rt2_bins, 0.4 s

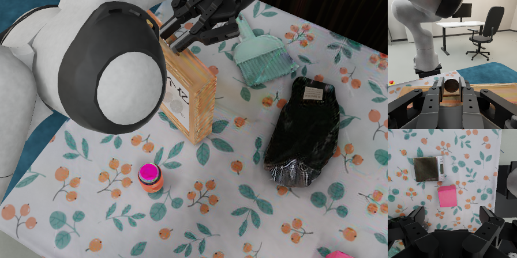R 321 -254 299, -2 3 -100, -100 3 3, 85. L 499 222 245, -89 38 -27, 39 92 0, 23. Camera 171 -4 779, 35 21 -91, 50 -87 -1

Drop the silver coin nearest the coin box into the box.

0 128 128 128 128 128 128 0 131 127 123 127 124 126 254
